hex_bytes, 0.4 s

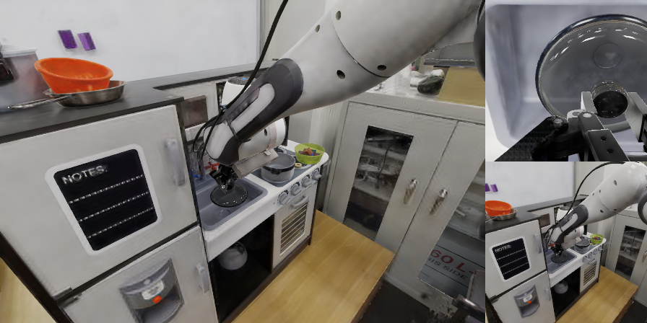R -63 415 586, -17 96 21, -73 2 -68, 30. Camera 530, -2 49 87, 100 4 0

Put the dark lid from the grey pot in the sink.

8677FF94D8117F6801FFF
